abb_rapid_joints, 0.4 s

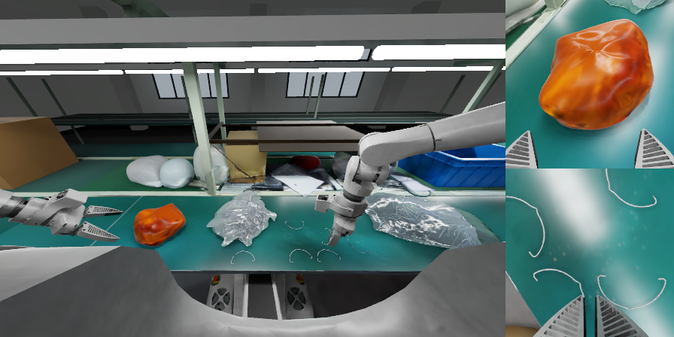R joints 40 -64 -146 -128 81 -61 5, 100 -286 44, 1 1 -100, 86 -50 0, 11. L joints 120 79 -31 -61 -27 -14 -76, 146 582 98, 41 -41 -82, -85 -50 -18, 119. Base. Camera -245 25 580, 87 0 -49, 0 -100 -1
T_ROB_R: MoveAbsJ [40.4,-64.2,-146.4,-127.8,81.3,-61.5,4.8], vmax, fine, tool0;
T_ROB_R: g_MoveTo 10.8;
T_ROB_L: MoveAbsJ [120.2,78.8,-30.9,-60.6,-27.1,-14.3,-76.1], vmax, fine, tool0;
T_ROB_L: g_MoveTo 119.2;
Set_base [0.0,0.0,0.0];

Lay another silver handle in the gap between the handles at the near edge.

T_ROB_R: MoveAbsJ [38.0,-65.8,-143.5,-121.3,102.7,-63.0,-12.1], vmax, fine, tool0;
T_ROB_R: g_MoveTo 11.1;
T_ROB_L: g_MoveTo 118.9;
